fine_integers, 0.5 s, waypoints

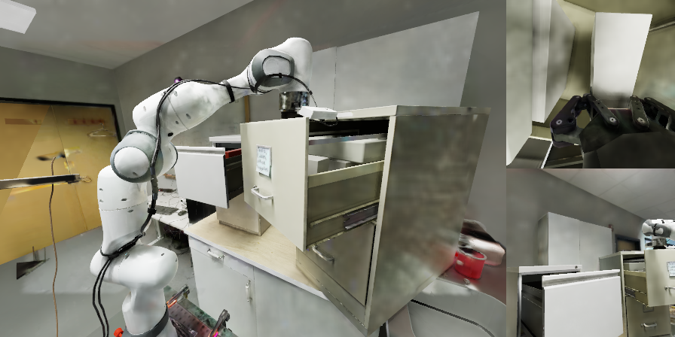R 358 -339 608, 0 8 -100, -96 29 2, 57. Camera -176 -552 734, 81 54 -23, 54 -84 -5
35816,-33909,60822,-18463,24848,985,5659

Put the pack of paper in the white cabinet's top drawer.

36141,-33857,64087,-19184,24966,260,1708
